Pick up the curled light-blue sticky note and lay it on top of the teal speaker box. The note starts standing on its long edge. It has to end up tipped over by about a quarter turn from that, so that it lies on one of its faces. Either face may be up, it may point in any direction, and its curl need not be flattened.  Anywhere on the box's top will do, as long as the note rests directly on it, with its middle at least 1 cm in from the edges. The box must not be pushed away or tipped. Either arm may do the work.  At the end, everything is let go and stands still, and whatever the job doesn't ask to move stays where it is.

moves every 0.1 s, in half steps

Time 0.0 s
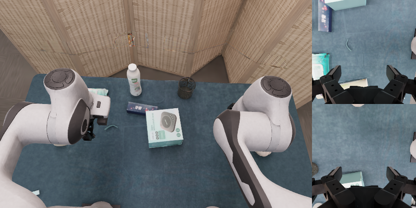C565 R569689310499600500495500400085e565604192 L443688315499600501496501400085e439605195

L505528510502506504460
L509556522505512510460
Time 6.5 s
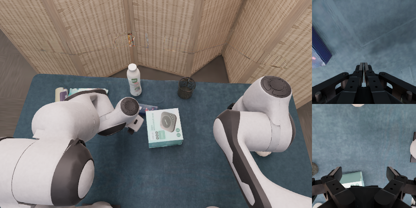C565 R569689310499600500495500400085e565604192 L454749340473595517452502412002e443602263

L488444471498502506498
L488470469496502506498
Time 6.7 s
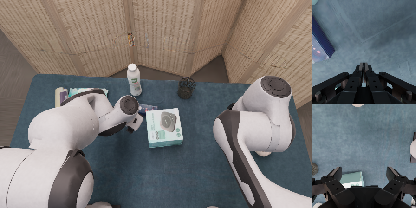C565 R569689310499600500495500400085e565604192 L454743340472594518452503412002e444600257

L490486470494500504498
L493490472494500504498
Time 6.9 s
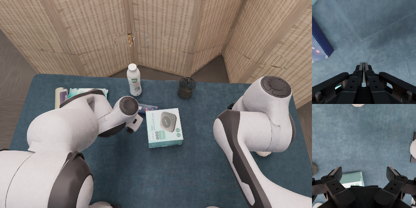C565 R569689310499600500495500400085e565604192 L453743339472594518452502412002e444600256

L495490476494500504498
L495488482
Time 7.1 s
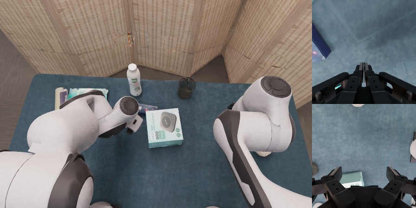C565 R569689310499600500495500400085e565604192 L453743338471594516452500412002e444599255

L495488488
L498492494
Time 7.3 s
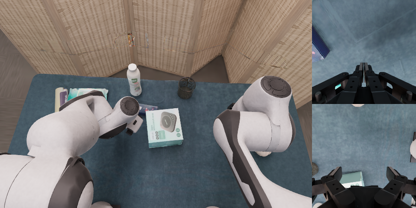C565 R569689310499600500495500400085e565604192 L453742337470594516452500412002e445599253

L498496498
hold
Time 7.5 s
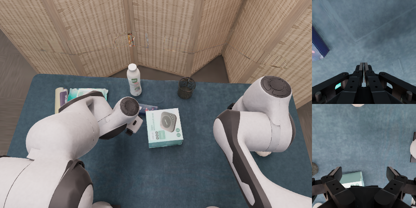C565 R569689310499600500495500400085e565604192 L452741336470594516452500412002e445599252

hold
L500504502
L500504502
L500504502
L500504502
L500504502
L500504502
L500504502
L512478501495496488498
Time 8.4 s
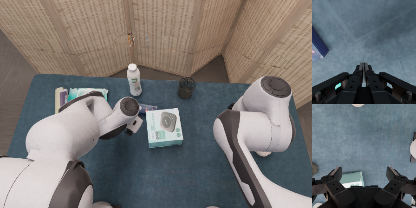C565 R569689310499600500495500400085e565604192 L453741336470594515452499412002e445599252

L522454503491494476498
L540428504488492465498
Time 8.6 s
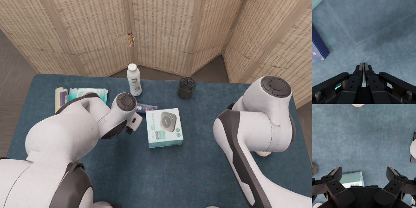C565 R569689310499600500495500400085e565604192 L454741336475596512454499411002e445598252

L554410507488490461498
L568408505486490459498
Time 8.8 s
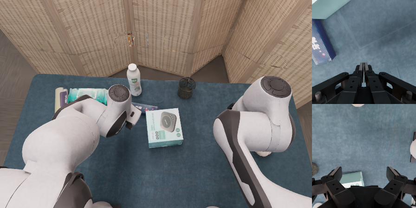C565 R569689310499600500495500400085e565604192 L459734336488599506458500409002e446597246

L580414504484490459498
L586428504484490457498
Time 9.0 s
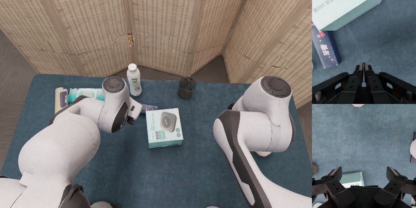C565 R569689310499600500495500400085e565604192 L465728336499600501462501408002e446597242

L588440505482490457498
L562460507486494471498
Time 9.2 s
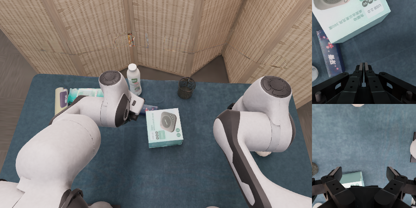C565 R569689310499600500495500400085e565604192 L472724336510599496464500407002e446597241

L563468509484492471498
L573472508480490467498
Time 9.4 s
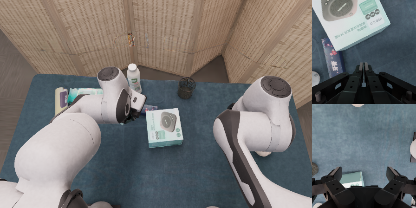C565 R569689310499600500495500400085e565604192 L477722335518598493466499406002e446597241

L557480511485492473498
L563484515482492471498
